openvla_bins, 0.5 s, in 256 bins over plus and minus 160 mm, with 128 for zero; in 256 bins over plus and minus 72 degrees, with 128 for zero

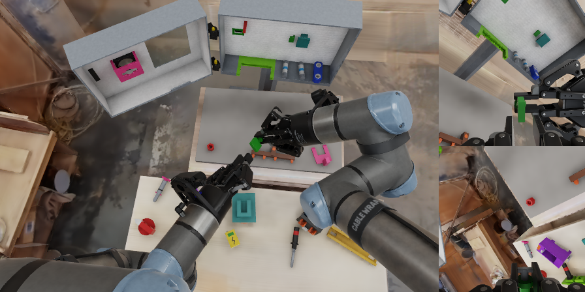R 105 -22 763, -64 12 76, 56 76 34, 18. L 57 32 720, 53 -65 55, 64 -11 -76, 25. Camera 1769, -3 -35 -94

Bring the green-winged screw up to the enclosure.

128 128 128 128 128 128 0 137 118 137 128 128 128 73
